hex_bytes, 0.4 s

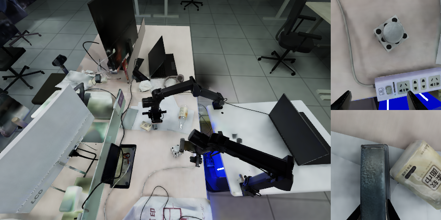R -81 913 531, -10 97 -24, -97 -15 -19, 22. L 150 783 254, -26 96 14, 16 -11 98, 66. Camera 945, 0 83 56, 100 0 0

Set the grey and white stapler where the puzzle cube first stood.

7A068F6607E07F77FFFFF800800800800800800404
